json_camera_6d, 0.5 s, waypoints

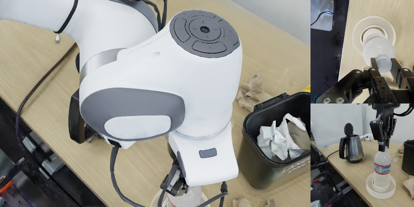R 55 131 638, 1 59 81, 56 -68 48, 27. Camera 792, 0 -58 -82
{"arm": {"position": [0.055, 0.131, 0.638], "rotation": [-0.832, -0.448, 0.329, 0.555, -0.676, 0.484], "gripper": 0.027}}

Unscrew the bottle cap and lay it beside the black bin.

{"arm": {"position": [0.055, 0.136, 0.643], "rotation": [-0.918, 0.321, -0.234, -0.397, -0.747, 0.533], "gripper": 0.000}}
